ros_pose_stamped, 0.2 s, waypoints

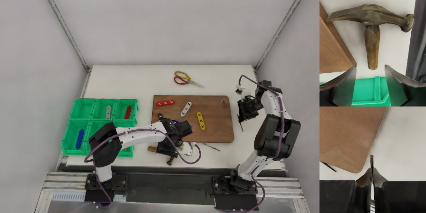R 309 -364 91, 19 27 -94, 31 -93 -20, 4. L 160 37 68, 3 -3 -100, -98 20 -4, 50. Camera -153 13 975, 52 4 -85, 3 -100 -3
right_pose: {position: {x: 0.3093, y: -0.3644, z: 0.0905}, orientation: {x: -0.975, y: -0.144, z: -0.116, w: 0.122}}
right_gripper: {position: 0.0044}
left_pose: {position: {x: 0.1602, y: 0.0367, z: 0.0679}, orientation: {x: -0.633, y: 0.774, z: -0.021, w: 0.003}}
left_gripper: {position: 0.0498}

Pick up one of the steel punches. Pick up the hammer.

right_pose: {position: {x: 0.3089, y: -0.3639, z: 0.0884}, orientation: {x: -0.975, y: -0.144, z: -0.114, w: 0.125}}
right_gripper: {position: 0.0000}
left_pose: {position: {x: 0.1582, y: 0.0395, z: 0.0634}, orientation: {x: -0.634, y: 0.773, z: -0.002, w: 0.000}}
left_gripper: {position: 0.0504}
